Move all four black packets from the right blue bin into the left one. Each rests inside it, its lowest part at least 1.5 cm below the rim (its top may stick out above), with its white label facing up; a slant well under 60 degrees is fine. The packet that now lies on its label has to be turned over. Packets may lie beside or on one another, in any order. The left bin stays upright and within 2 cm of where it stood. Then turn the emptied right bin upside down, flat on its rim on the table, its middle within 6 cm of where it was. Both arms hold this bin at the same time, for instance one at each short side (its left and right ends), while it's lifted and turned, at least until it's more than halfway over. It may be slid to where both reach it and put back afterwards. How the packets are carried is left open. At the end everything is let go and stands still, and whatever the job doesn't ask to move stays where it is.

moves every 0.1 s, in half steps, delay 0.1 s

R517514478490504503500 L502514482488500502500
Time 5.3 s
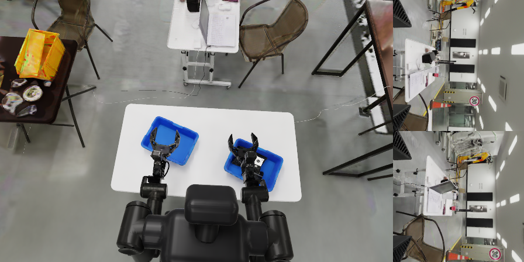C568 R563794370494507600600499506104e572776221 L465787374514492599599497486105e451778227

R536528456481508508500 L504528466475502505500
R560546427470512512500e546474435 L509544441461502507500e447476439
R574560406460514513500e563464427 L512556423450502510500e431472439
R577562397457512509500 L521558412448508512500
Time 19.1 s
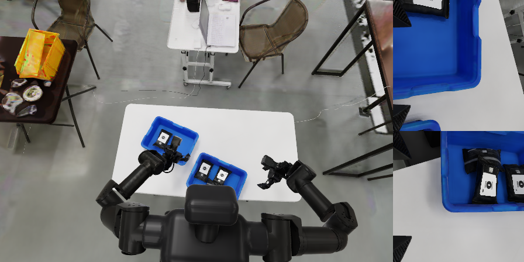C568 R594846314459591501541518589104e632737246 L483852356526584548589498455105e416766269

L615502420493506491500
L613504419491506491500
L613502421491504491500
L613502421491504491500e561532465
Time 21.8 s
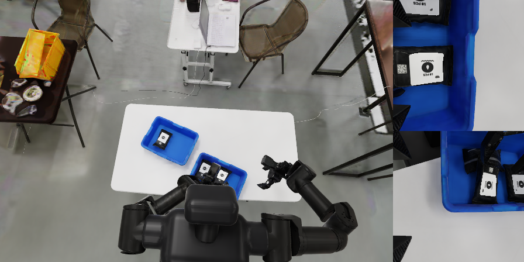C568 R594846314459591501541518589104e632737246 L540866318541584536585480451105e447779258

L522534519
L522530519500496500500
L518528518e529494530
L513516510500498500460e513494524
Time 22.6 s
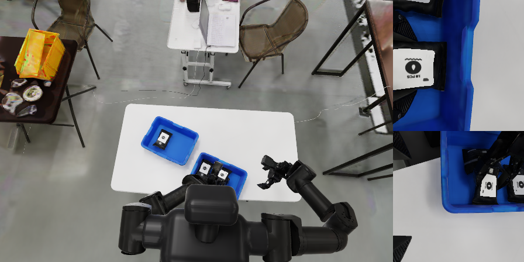C568 R594846314459591501541518589104e632737246 L545874323539584538587480454070e455778264

L502500498500502500476
L502500498500500500476
L500500498500500500476
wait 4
L498468498
L499438496
L491398505
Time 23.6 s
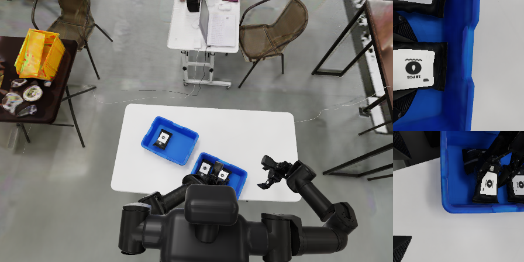C568 R594846314459591501541518589104e632737246 L544871322539584537587480454069e453778263

L483374508
L447398540506498499490
L413434564510498501490e421484522
L383472580511496505490e416476528
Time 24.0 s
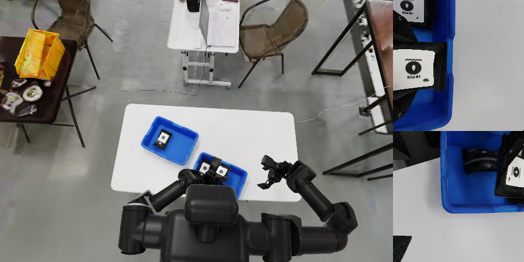C568 R594846314459591501541518589104e632737246 L537851325539584538586480454069e442777263

L384486590512496503490
L384494590510496503490
L384494590511496505490
L382492590511494505490
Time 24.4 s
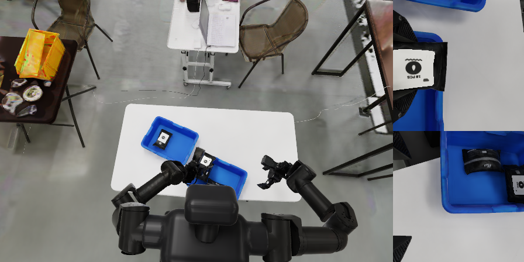C568 R594846314459591501541518589104e632737246 L514849340537582544588485454069e427772267

L380494586509494505490
L380494588509496505490
L380494590511496505490
L380494590511496505490e468474512
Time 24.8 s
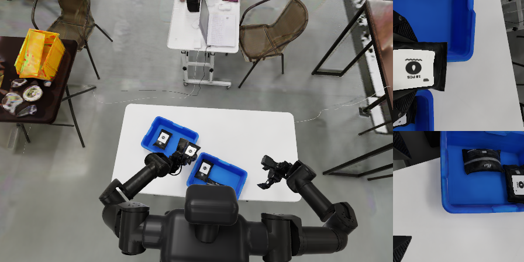C568 R594846314459591501541518589104e632737246 L491849356533580549589491455069e416766271

L380496588510496503490e474478513
L380494588510494503490
L378494588511494505490
L382498586509494505490
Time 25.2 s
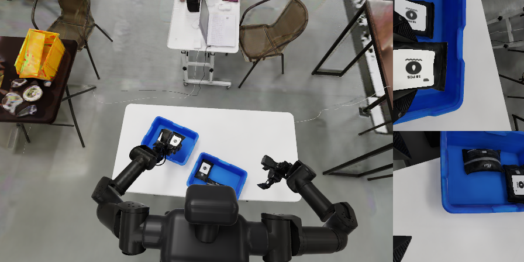C568 R594846314459591501541518589104e632737246 L468849373530578555590496457069e411761274

L385506584509494505490
L427542555508496503490
L469578524
L500576502
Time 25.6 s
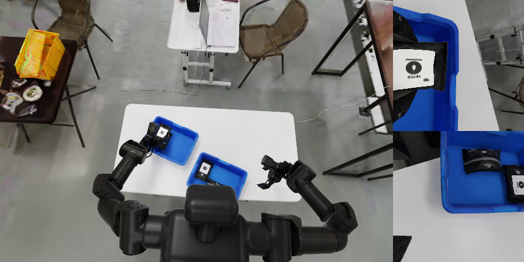C568 R594846314459591501541518589104e632737246 L449855386527575561591500459069e413760279

L500548504
L501516508500500500526
L501502506500500500526
L501496506502500500522
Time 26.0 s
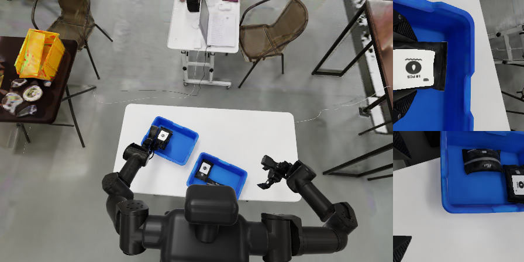C568 R594846314459591501541518589104e632737246 L449864385527576560591500459078e421763282

L501496504502500500510
L501496504
L501498504
hold
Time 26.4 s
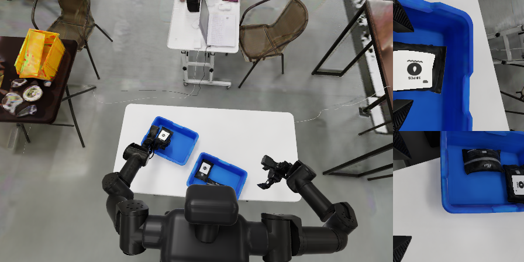C568 R594846314459591501541518589104e632737246 L449864386527575560591500459095e421763282

hold
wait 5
L499472488
L501442478
L533438448497500508510
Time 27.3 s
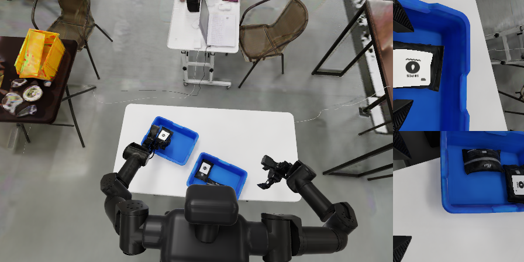C568 R594846314459591501541518589104e632737246 L449860385526575560591501459095e418762280

L568448422495500511510
L608472409495502511508
L608492411494500513500
L623502406493502511500
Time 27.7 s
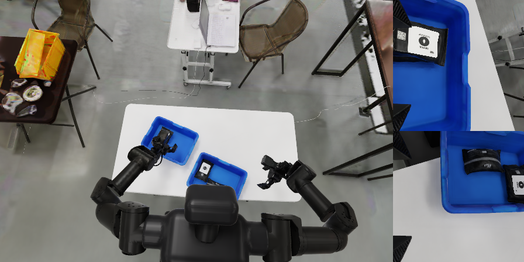C568 R594846314459591501541518589104e632737246 L462852371516579559592509462104e412762272

L618502408492500513500
L620504408492500513500e574550471
L620502410493500511500e587550468
L618502410493498511500
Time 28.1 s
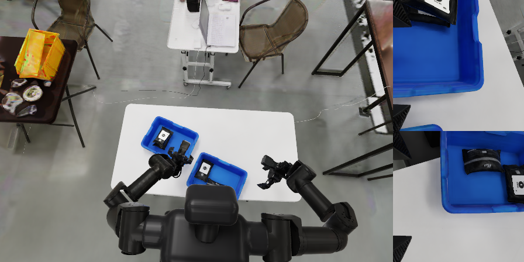C568 R594846314459591501541518589104e632737246 L484852354506583556591519462105e424771267

L616502410493500511500
L618514410491500511500
L612526411491500511500
L581544433493500507500
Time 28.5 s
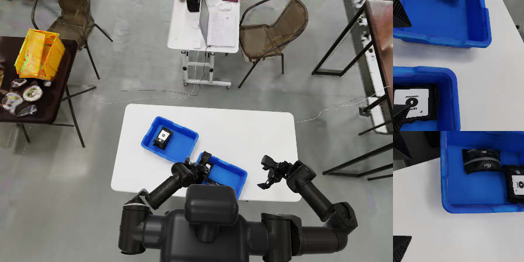C568 R594846314459591501541518589104e632737246 L506853337496585552589527463105e443778262

L550556456
L515538478
L506514487e497498508
L500502496e495498509
